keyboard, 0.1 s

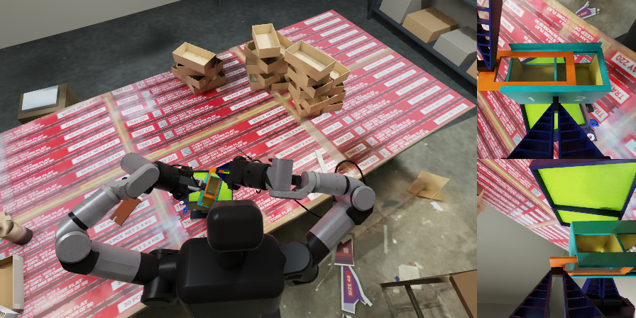R -98 895 538, -69 57 44, -28 36 -89, 16. L -176 941 489, 53 83 18, -26 36 -90, 7. Camera 1220, -2 83 55, 100 3 0

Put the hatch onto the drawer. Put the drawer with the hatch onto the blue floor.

R> a1 f1 s3 x16 L> x7
